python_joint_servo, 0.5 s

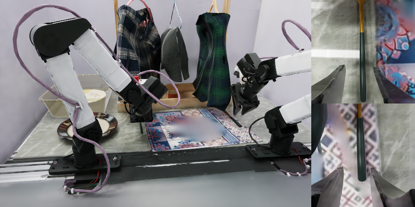R joints 18 45 22 -28 12 15, 209 -265 70, 66 0 -75, -1 -100 -1, 32. L joints -63 77 23 1 -53 -45, 217 136 50, 87 4 -48, 3 -100 -2, 31. Camera -544 151 439, 91 -9 -39, -10 -99 0
right.servo_j([0.309, 0.783, 0.390, -0.483, 0.207, 0.263])
right.gripper.move(0.032)
left.servo_j([-1.102, 1.350, 0.398, 0.023, -0.923, -0.783])
left.gripper.move(0.031)

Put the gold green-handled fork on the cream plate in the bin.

right.servo_j([0.294, 0.779, 0.303, -0.408, 0.177, 0.236])
left.servo_j([-1.063, 1.424, 0.397, 0.141, -0.902, -0.732])
left.gripper.move(0.032)
